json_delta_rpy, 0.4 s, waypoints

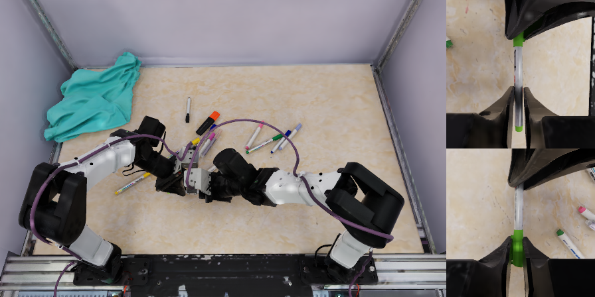R 207 46 68, 15 75 -64, 97 0 22, 13. L 214 114 76, -19 -70 -69, -97 1 25, 9. Camera -156 -26 969, 49 2 -87, 0 -100 -3

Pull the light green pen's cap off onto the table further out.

{"right": {"position": {"x": -0.1, "y": -25.0, "z": -5.0}, "rotation": {"roll": -0.3, "pitch": 0.1, "yaw": -0.7}, "grip": 0.00}, "left": {"position": {"x": 0.1, "y": 25.0, "z": 0.0}, "rotation": {"roll": 0.2, "pitch": 0.0, "yaw": 0.3}, "grip": 0.00}}
